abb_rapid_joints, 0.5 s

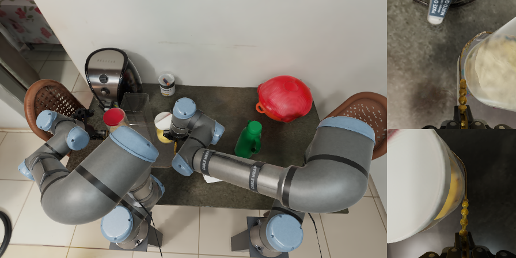R joints -28 -97 -112 -49 90 61, 377 123 159, 10 17 -98, 3 -98 -17, 9. L joints -32 -84 -129 -63 68 55, 392 481 124, 28 -28 -92, 2 -95 30, 9. Camera -88 18 1035, 52 3 -85, 5 -100 0
T_ROB_R: MoveAbsJ [-27.9,-97.2,-111.7,-49.5,89.7,60.7], vmax, fine, tool0;
T_ROB_R: g_MoveTo 9.2;
T_ROB_L: MoveAbsJ [-32.1,-84.2,-128.5,-63.2,67.6,55.2], vmax, fine, tool0;
T_ROB_L: g_MoveTo 8.8;

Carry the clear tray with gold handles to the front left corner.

T_ROB_R: MoveAbsJ [-23.9,-99.4,-110.5,-48.5,88.7,65.1], vmax, fine, tool0;
T_ROB_R: g_MoveTo 0.2;
T_ROB_L: MoveAbsJ [-27.1,-86.1,-127.6,-65.1,68.4,60.9], vmax, fine, tool0;
T_ROB_L: g_MoveTo 0.2;
